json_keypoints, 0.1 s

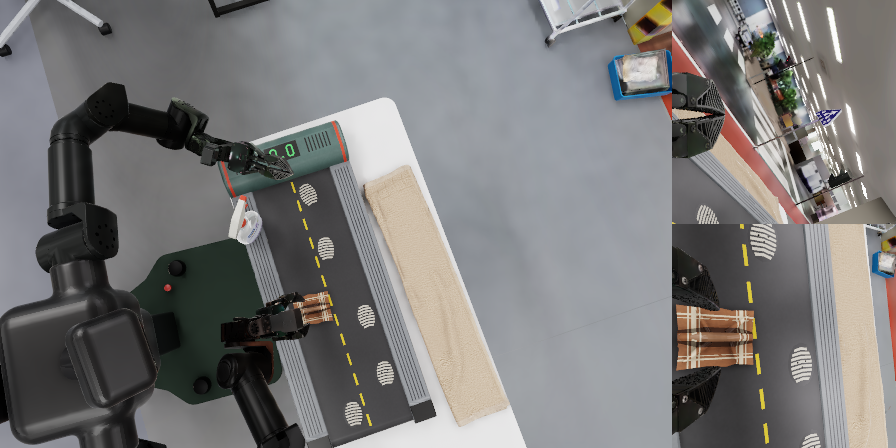R 398 -36 134, 57 -2 -82, -5 -100 0, 60. L 452 341 212, 84 -54 4, -48 -78 -39, 0. Camera 490 21 1477, 4 12 -99, 97 -25 1
{"right": {"points": [329.7, -33.1, 231.8, 400.3, 4.0, 133.7, 396.6, -75.6, 133.3]}, "left": {"points": [350.8, 405.6, 206.9, 446.9, 333.0, 208.0, 456.6, 348.7, 215.9]}}

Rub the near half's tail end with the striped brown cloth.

{"right": {"points": [328.1, -30.9, 231.7, 398.8, 6.2, 133.7, 395.4, -73.3, 133.4]}, "left": {"points": [350.8, 405.5, 206.8, 446.9, 332.9, 207.9, 456.5, 348.6, 215.8]}}
